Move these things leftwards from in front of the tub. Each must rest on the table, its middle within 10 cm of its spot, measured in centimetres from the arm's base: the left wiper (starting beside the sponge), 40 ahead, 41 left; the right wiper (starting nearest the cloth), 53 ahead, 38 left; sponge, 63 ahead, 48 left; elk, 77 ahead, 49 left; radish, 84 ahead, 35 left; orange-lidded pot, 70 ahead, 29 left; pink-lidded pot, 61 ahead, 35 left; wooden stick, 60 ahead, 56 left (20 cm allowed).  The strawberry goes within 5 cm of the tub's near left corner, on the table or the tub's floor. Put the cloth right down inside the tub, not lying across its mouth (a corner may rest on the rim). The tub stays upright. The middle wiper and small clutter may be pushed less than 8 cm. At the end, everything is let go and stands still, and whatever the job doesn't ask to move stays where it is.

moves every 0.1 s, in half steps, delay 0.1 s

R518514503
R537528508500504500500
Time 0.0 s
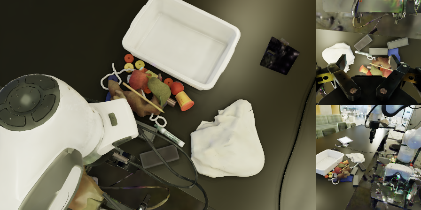C573 R477663264510599495590489457088e419567163

R568552517502510501460
R595570520502514501460
R622590525500522503460
R639604529501526506469
R650614534500530507478
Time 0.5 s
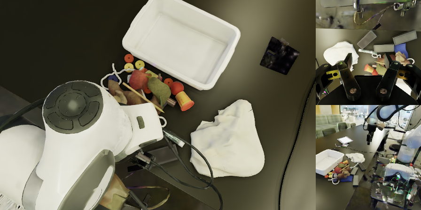C573 R488672267509600497586491450063e425561175

R658616540500532507487
R663620544500534507500
R663622547499536504500
R665624548499536504500
R665624548499536504500
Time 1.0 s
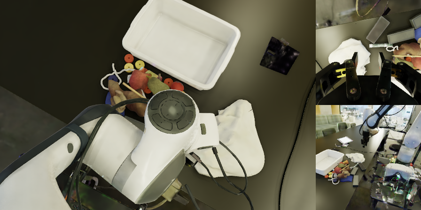C573 R514692272504600499574496433045e447557202

R660620547501534506500
R655616548502534507500
R642606545504530505500
R631596542503524502500
R612582538503518502500
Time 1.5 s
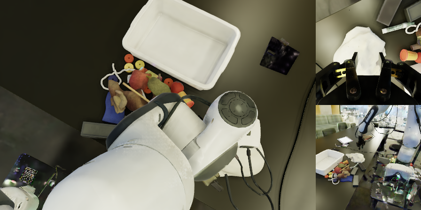C573 R539712278501600498560498420045e472567224

R600568534503514502500
R581552529503510500500
R567540524503506500500
R547524518
R530512513
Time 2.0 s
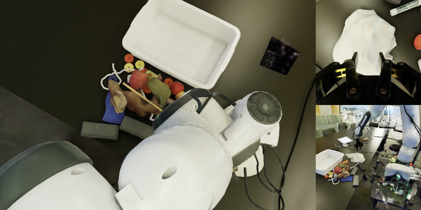C573 R553724281500600499554499416045e484578232

R520502510
R515498507
R511496506
R509496504
R509498502
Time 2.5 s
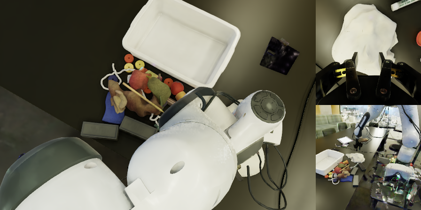C573 R555725283500600499553499415045e486580234

R506500499
hold
hold
hold
hold
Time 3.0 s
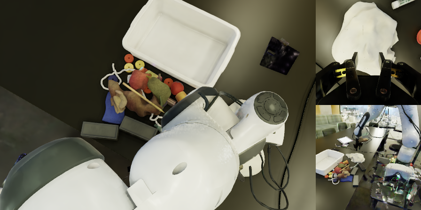C573 R556725283500600500553500415045e487580234

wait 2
R517512508
R533524516
R545542517
R549558515
R540568510
R531570509
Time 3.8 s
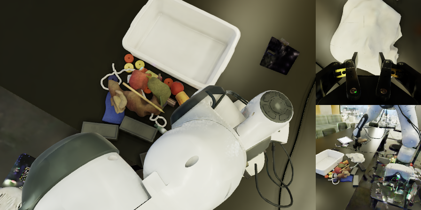C573 R562730285500600500553500415045e490585236

R521562509
R516554509
R510542510
R508532509
R502520507
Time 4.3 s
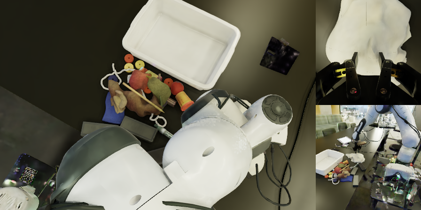C573 R564740284498600498553499415045e495593239

R498510503
R496504502
hold
hold
hold
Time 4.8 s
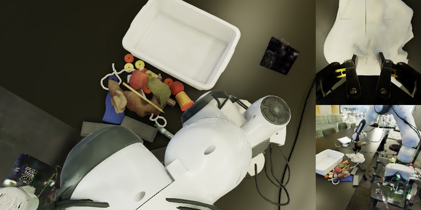C573 R564742285498600498553499415045e496594240

R499502502504500498460
R497502500503500500460
R496502499501500498460
R496502499500500500466
R494502495500500500475
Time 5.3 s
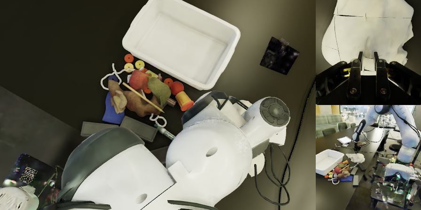C573 R564742286500600500553500415021e496594239

R494502491499500502484
R493504490499500502490
R493504490499500502490
R494504491499500502490
R494502491
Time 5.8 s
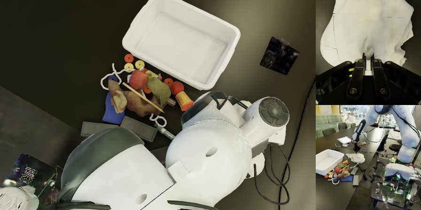C573 R564742286500600501553500415010e496594239

R494502491
R494502491
R494502491
R494484491
R494468491
R494434491
R493406492
R493368492
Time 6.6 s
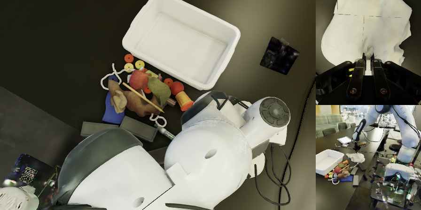C573 R565739286501600501553501415010e495592238

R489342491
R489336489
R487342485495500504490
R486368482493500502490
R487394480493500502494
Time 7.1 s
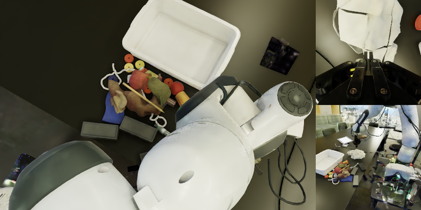C573 R565715287500600503553502415003e488580232

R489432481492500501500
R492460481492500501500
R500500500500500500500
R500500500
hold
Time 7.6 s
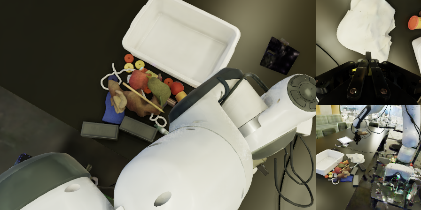C573 R564707287500600503553503415000e483575229

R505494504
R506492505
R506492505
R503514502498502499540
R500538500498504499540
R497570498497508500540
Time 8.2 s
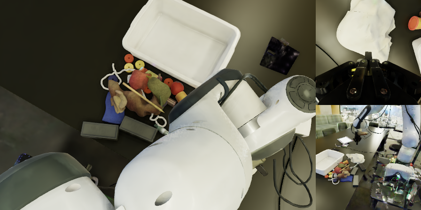C573 R564707286500600503553503415007e484576229

R491598496496510499534
R491606496494512498526
R491604496494514498517
R494584498494512498509
R498566499494510498500
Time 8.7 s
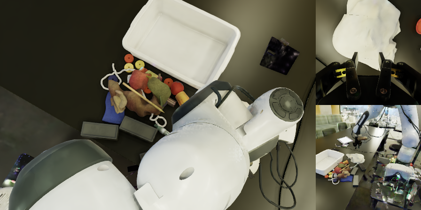C573 R561723285499600502549502413045e488581233

R503538500497508498500
R506518502497506498500
R509504504497506498500
R509500504497506498500
R508500506
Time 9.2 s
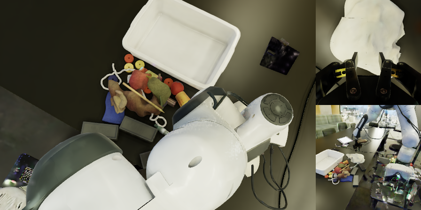C573 R561730284500600501548501412045e490585236

R506500505
R505502504
R503502502
R503504500
R501504498
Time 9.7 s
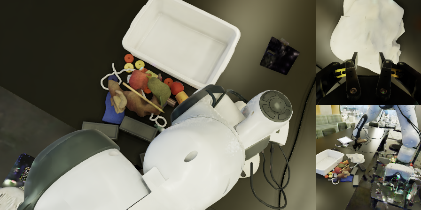C573 R561729285501600500546500411045e490585237

hold
hold
hold
hold
hold
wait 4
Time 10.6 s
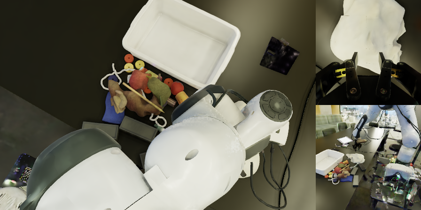C573 R562730285501600500545500411045e490586237

hold
R504514501
R509530504500498503500
R508546503
R506558502
R503558502
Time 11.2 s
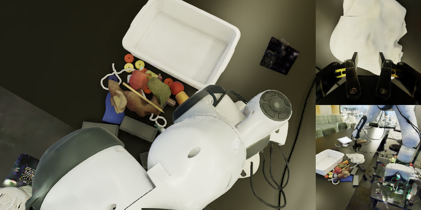C573 R561734285499600498546499411045e491588238

R505554504
R508544506
R511536509507498498500
R505526506507498498500
R500516503508498496500
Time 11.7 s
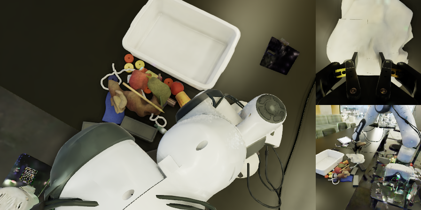C573 R561741284498600497546498411045e494592241

R499510504508498496500
R499508504508498496500
R500508503507498498500
R499508502507498498500
R499508502507498498460
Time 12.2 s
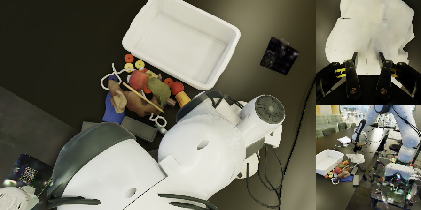C573 R561742284498600497546498411045e494593241

R499508502507498498460
R499506502506498499460
R497506500504500501466
R494506498502500501475
R491508498502500501484
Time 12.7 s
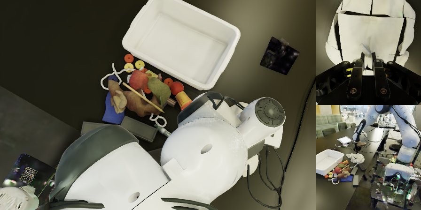C573 R562742285500600499547500412015e495593240

R490508500502500501487
R490506500502500501487
R490506500502500501487
R490506500
R490504500
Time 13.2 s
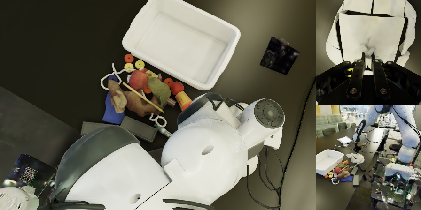C573 R562742284500600500547500412013e495593240

R490504500
R490504500
R490486500
R490468500
R490436500
R491406498
R490368497
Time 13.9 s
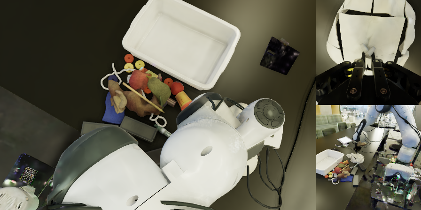C573 R562740285501600501547500412013e494591239

R488340493
R486332492
R485338486
R483364482495500504490
R485390481493500502490
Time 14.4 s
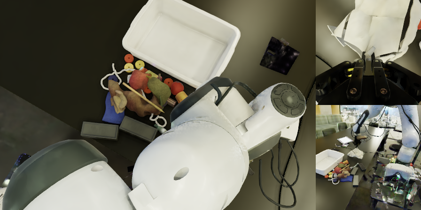C573 R562716287500600503547502412013e486579233

R487428480493500502490
R489456481493502502490
R491474483494502501490
R492480484494502501490
R495480486494502501490
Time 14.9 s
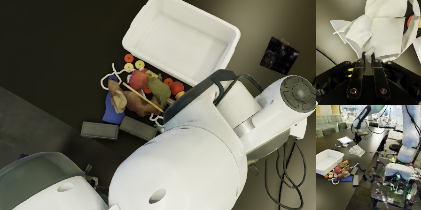C573 R561708286499600503547503412013e482574229

R497476488
R497478490
R496482495
R497490498
R497498498
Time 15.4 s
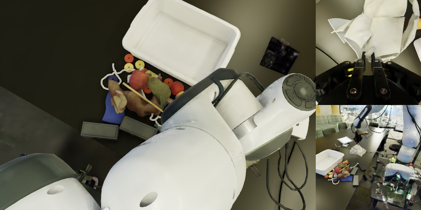C573 R561705285499600501547501412013e481573229

hold
R500504500
hold
hold
hold
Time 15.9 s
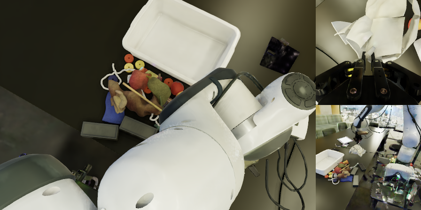C573 R560705284499600500546500411013e480573228

hold
hold
hold
hold
hold
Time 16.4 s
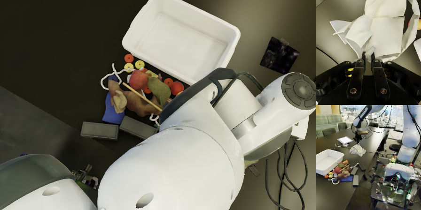C573 R560705284499600500546500411012e480573228

hold
R503502502
hold
hold
hold
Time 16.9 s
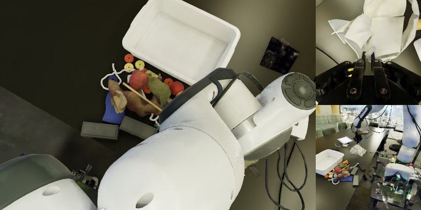C573 R560705284499600500546500411012e480573228

hold
hold
hold
hold
hold
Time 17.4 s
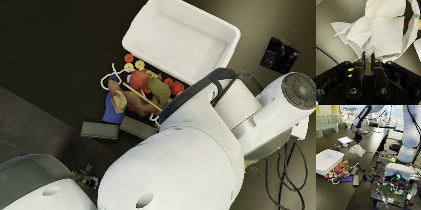C573 R561705284499600500546500411012e480573228

hold
hold
hold
hold
hold
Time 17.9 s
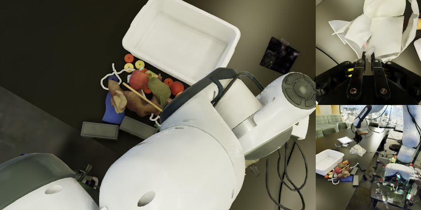C573 R561705284499600500546500411012e480573229

hold
hold
hold
hold
hold
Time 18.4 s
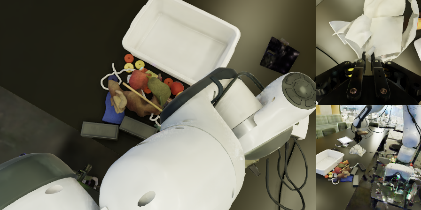C573 R561705284499600500546500411012e480573229

hold
hold
hold
hold
hold
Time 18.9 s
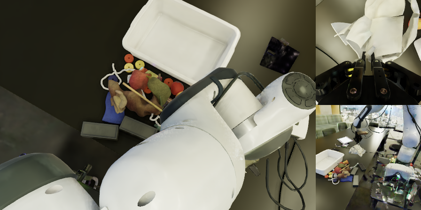C573 R561705284499600500546500411012e480573229

hold
hold
hold
hold
hold
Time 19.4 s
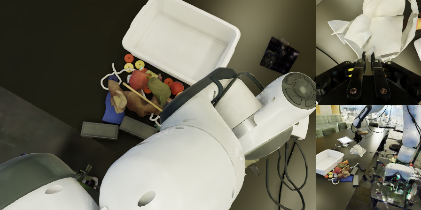C573 R561705284499600500546500411012e480573229

hold
hold
hold
hold
hold
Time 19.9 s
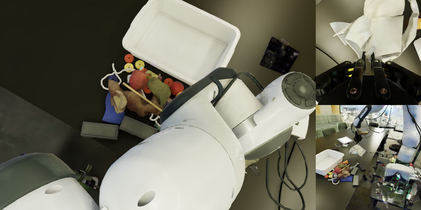C573 R561705285499600500546500411012e480573229

hold
hold
hold
hold
hold
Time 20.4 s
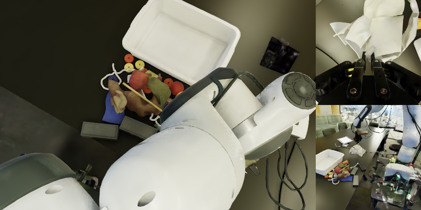C573 R561705285499600500546500411012e480573229

hold
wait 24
R500478500
R500456500
R497418508500504500490
R491386511499508502490
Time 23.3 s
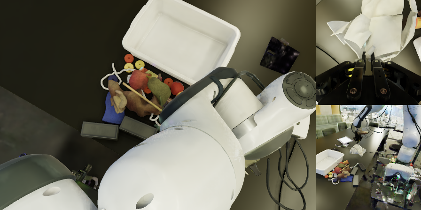C573 R562702285500600501546501411012e479572228

R475376546500518503490
R460380582500528503490
R445416621499536504490
R435452647499542504490
R437484658499546504490
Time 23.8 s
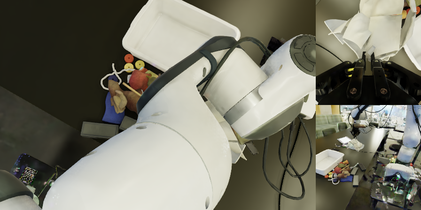C573 R557684297501600505535504406012e473568226

R444500661498548506490
R452510662498550506490
R455512664500550507490
R456510666501552506490
R454510669501552506490
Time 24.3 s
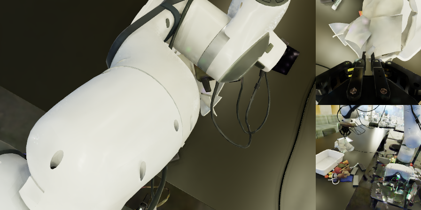C573 R545682327502600508508508401012e472573236

R452508672500552507490
R450508674500552507490
R452510675501552506490
R452514675501550506490
R455546664499548504490
